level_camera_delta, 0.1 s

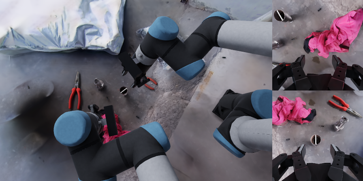R -29 678 169, -38 88 -29, -59 1 81, 55. L -140 659 -16, 0 100 0, 21 0 -98, 60. Camera 860, 0 98 17, 100 0 0

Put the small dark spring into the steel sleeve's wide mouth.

R501493502502500499501 L500500500500500500499
